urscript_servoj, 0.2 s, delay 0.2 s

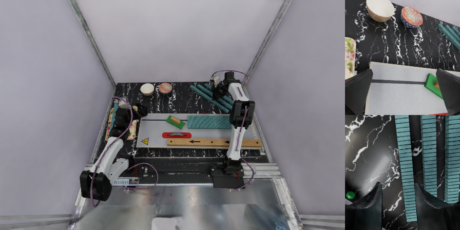R joints -3 129 113 -46 -22 -38, 526 -287 99, 46 35 -82, 64 -76 3, 48. L joints -8 47 31 2 1 -26, 315 250 221, 96 -13 -23, -2 -90 43, 100. Camera -219 7 979, 54 3 -84, 3 -100 -2
servoj([-0.0554, 2.2546, 1.9704, -0.8039, -0.3837, -0.6649]) # right
rq_move(133) # right
servoj([-0.1356, 0.8152, 0.5382, 0.0331, 0.0110, -0.4485]) # left
rq_move(1) # left

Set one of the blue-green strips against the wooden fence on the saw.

servoj([-0.0010, 2.5675, 2.3447, -0.8930, -0.3749, -0.7270]) # right
rq_move(134) # right
